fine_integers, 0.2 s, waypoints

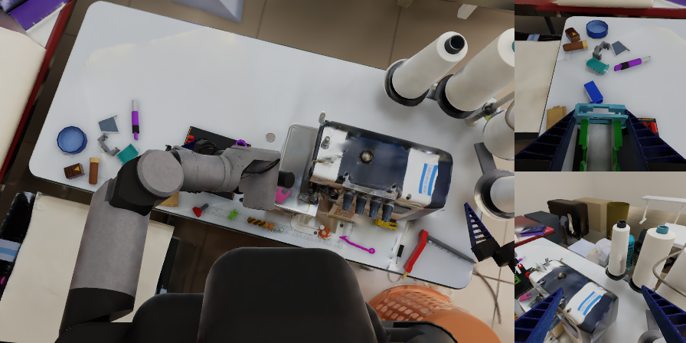R 243 -417 390, 89 36 -27, 38 -93 2, 103. L 365 195 101, 26 77 -59, 96 -29 4, 64. Camera 145 -1 1159, 18 0 -98, 0 -100 0
24303,-41747,38981,-22990,-4699,-17485,10340,36547,19514,10061,-19291,-14647,-10206,6385

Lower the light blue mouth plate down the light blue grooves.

24303,-41747,38981,-22990,-4699,-17485,10340,36544,19327,9249,-19432,-14730,-10157,2290
